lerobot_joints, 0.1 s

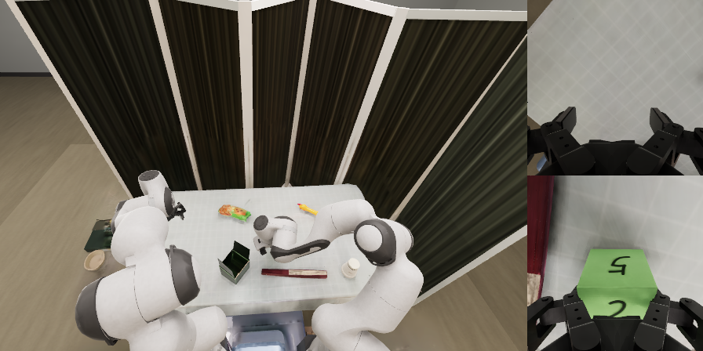R joints -39 38 66 -136 -71 120 -75, 430 -74 49, 12 -33 -94, 94 34 0, 58. L joints 23 -9 0 -136 0 127 -71, 437 438 241, 0 0 -100, 77 -64 0, 85. Camera -107 33 1150, 70 0 -72, 2 -100 3
{"right_j1.pos": -38.8, "right_j2.pos": 38.4, "right_j3.pos": 66.5, "right_j4.pos": -135.6, "right_j5.pos": -71.4, "right_j6.pos": 120.4, "right_j7.pos": -75.0, "right_grip.pos": 68, "left_j1.pos": 23.4, "left_j2.pos": -8.7, "left_j3.pos": -0.4, "left_j4.pos": -136.0, "left_j5.pos": -0.3, "left_j6.pos": 127.3, "left_j7.pos": -71.5, "left_grip.pos": 100}

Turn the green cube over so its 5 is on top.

{"right_j1.pos": -42.5, "right_j2.pos": 38.0, "right_j3.pos": 68.8, "right_j4.pos": -136.3, "right_j5.pos": -68.7, "right_j6.pos": 122.5, "right_j7.pos": -76.3, "right_grip.pos": 21, "left_j1.pos": 23.4, "left_j2.pos": -8.7, "left_j3.pos": -0.4, "left_j4.pos": -136.0, "left_j5.pos": -0.3, "left_j6.pos": 127.2, "left_j7.pos": -71.5, "left_grip.pos": 99}
